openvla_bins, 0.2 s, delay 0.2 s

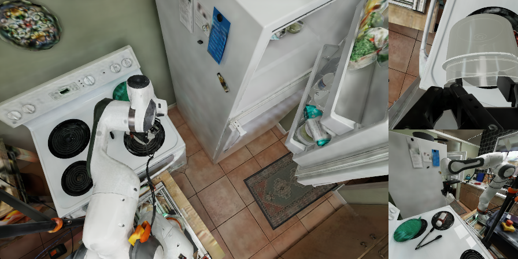R -215 -1 893, -12 44 89, -77 -61 19, 51. Camera 1073, 0 -35 -94

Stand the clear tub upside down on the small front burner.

109 128 136 123 125 134 255
